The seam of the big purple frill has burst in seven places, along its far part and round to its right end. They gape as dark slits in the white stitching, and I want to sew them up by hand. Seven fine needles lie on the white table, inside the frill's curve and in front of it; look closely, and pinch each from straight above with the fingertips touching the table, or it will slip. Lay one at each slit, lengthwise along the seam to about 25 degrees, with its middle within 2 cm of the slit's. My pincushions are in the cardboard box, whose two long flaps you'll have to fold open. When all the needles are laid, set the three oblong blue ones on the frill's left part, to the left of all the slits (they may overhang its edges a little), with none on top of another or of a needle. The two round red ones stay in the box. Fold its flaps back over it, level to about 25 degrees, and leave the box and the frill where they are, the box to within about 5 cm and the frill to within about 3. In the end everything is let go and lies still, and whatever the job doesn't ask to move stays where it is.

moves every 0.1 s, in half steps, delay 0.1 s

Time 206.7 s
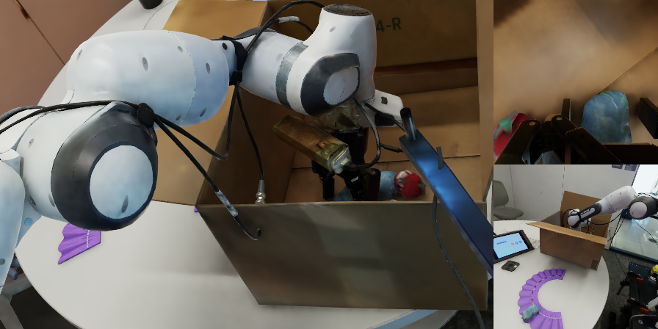C543 R456715427471593476438501578060e409594361

R508508506504500496460
R502512504504500496460
R500510502502500498460
R498508498500500500463
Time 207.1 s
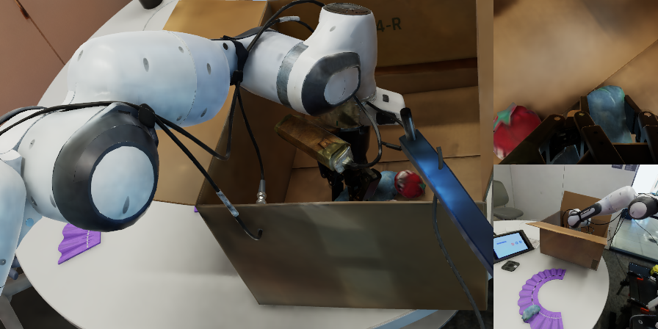C543 R457715428473594478438500578038e409594361

R496506496500500500463
R496506496500500500463
R496506496
R496506496
R496506496
R496506496
R496494496
R496482496
R496452496
R498422496
R496378496
R492342490
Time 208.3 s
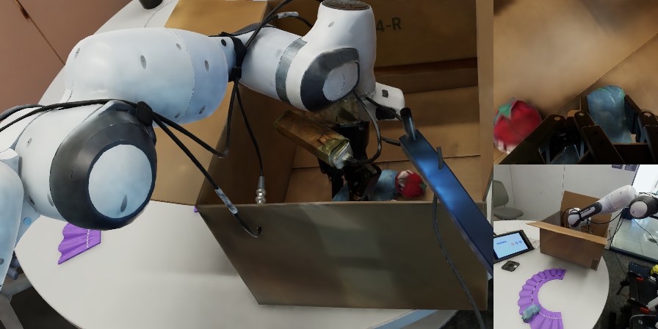C543 R459711430474594480438500578038e409591361

R487366481
R485404473494500504490
R483448467492500502490
R485478465492500502490
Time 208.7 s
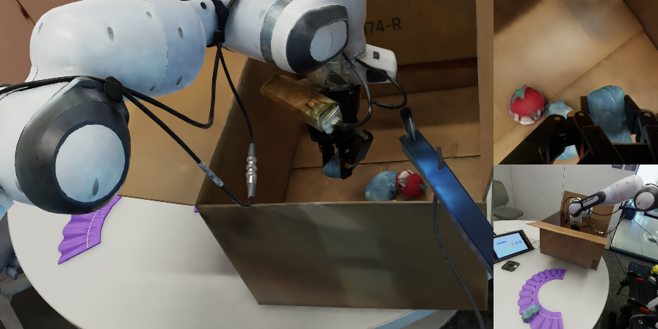C543 R459696432474595481438498578038e408583359

R487488467492500502490
R489486474492500502490
R493480480494500500490
R497478486
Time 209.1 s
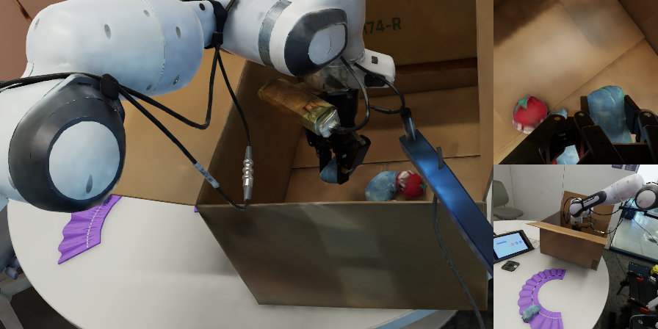C543 R457696429472594480438499578038e407581358

R498482490
R500490494
hold
R500506500
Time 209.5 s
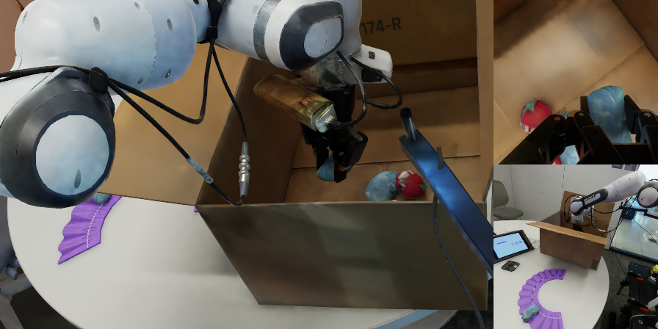C543 R457693428473594478438500578038e407579358

R502508502
R502506504
R504504506
R504504506
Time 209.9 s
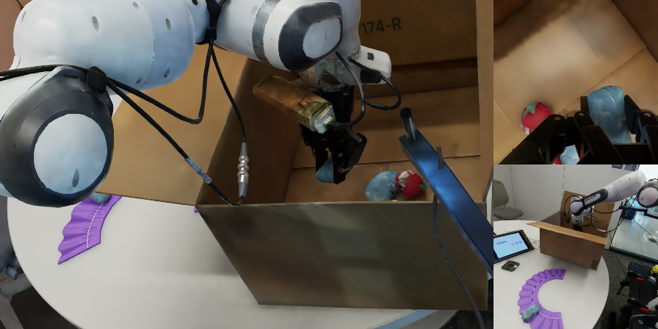C543 R457694427473594478438500578038e406579358

R504504506
R504504506
R504504506
R504504506
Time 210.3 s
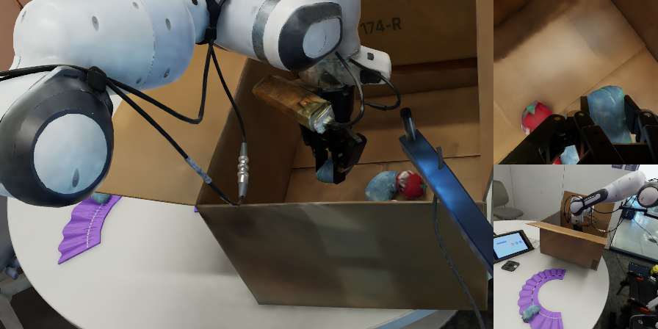C543 R457694427473594478438501578038e406579358

R504504506
R504504504
R504504504
hold
hold
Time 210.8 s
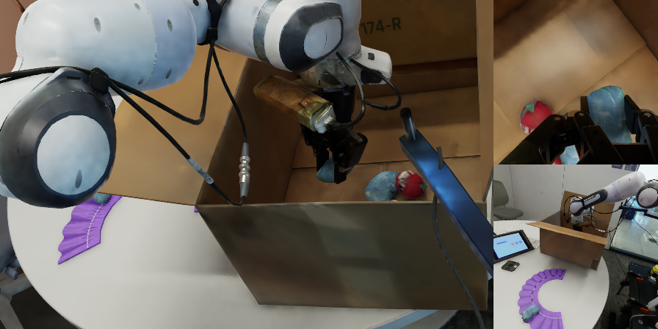C543 R457694428473594478438501578038e407580358

hold
hold
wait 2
R496450500500504500490
R494402500500508500490
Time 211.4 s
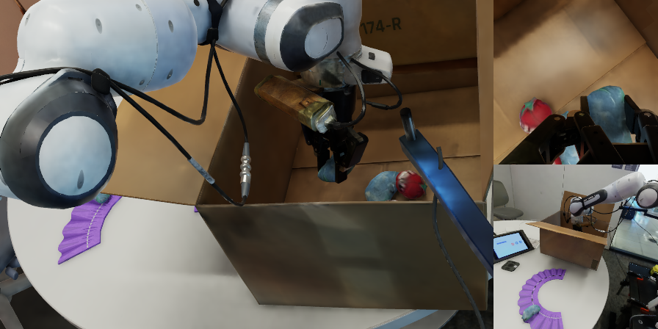C543 R457694428473594478438501579038e406579358

R486356499500512502490
R478326497500516502490
R472316497500518502490
R466320495500520504490
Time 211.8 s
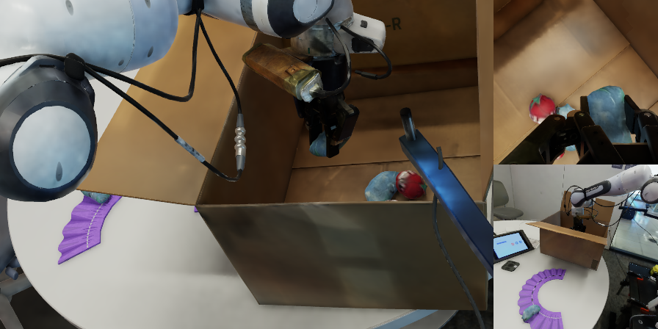C543 R458673430473594480444501583038e405572355

R460330494500522504490
R458336496500524506490
R448342502502524506490
R438344506502526506490
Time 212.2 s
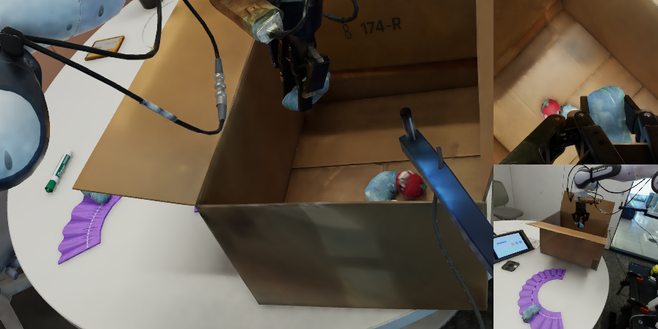C543 R454648430471594482453502588038e401562350

R417354513502528506490
R399364516502528504490
R393394518502524504490
R391420514502522506490
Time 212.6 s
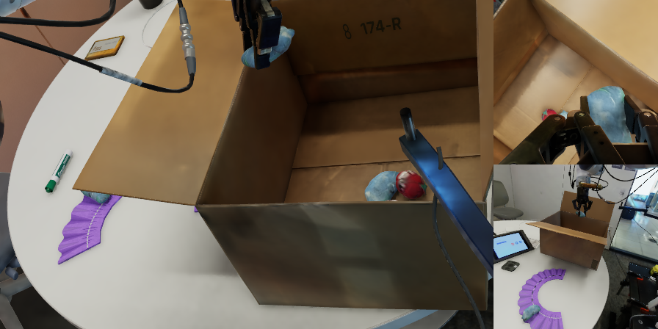C543 R444628434470595487465502594038e396555346

R392442510502520506490
R414464501500516508490
R412474501502514508490
R408478503502516508490
